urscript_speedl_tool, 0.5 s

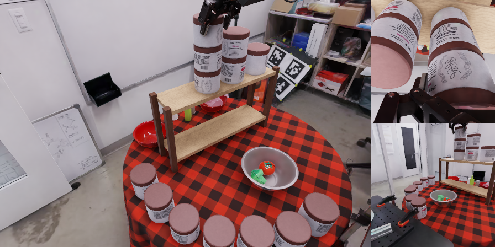R 75 213 705, -25 92 29, -78 -1 -62, 88. Camera 720, -3 63 78, 100 5 0

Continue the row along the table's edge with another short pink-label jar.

speedl(in_tool([-0.003, 0.001, -0.002, 0.00, 0.00, 0.00]), a=5)
rq_move(12)
